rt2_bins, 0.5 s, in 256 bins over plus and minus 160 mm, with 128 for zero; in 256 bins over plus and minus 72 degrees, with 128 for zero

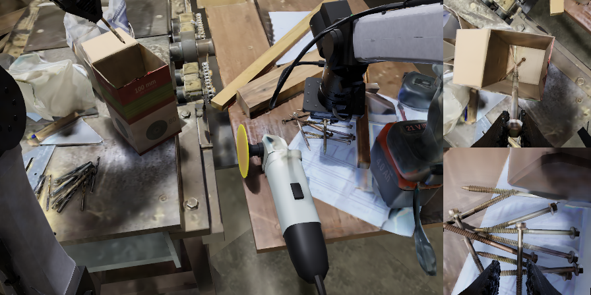R 431 -115 51, 33 0 -94, -7 -100 -2, 23. L 388 263 295, 37 -10 -92, -58 -80 -15, 12. Camera -83 0 567, 63 12 -77, 11 -99 -6

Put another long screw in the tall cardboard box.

0 128 128 127 128 128 128 217 140 131 93 133 143 124 255
